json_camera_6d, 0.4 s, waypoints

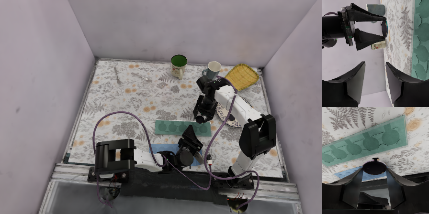R 205 58 901, -1 45 89, 91 37 -18, 45. L 140 112 837, 57 -62 54, -9 60 80, 41. Camera 937, 0 -47 -88
{"right": {"position": [0.205, 0.058, 0.901], "rotation": [0.411, -0.810, 0.417, 0.911, 0.372, -0.176], "gripper": 0.045}, "left": {"position": [0.140, 0.112, 0.837], "rotation": [0.817, 0.502, -0.282, -0.094, 0.599, 0.795], "gripper": 0.041}}

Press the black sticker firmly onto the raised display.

{"right": {"position": [0.205, 0.056, 0.882], "rotation": [0.451, -0.793, 0.409, 0.892, 0.407, -0.195], "gripper": 0.038}, "left": {"position": [0.155, 0.107, 0.863], "rotation": [0.767, 0.591, -0.251, -0.073, 0.468, 0.881], "gripper": 0.041}}
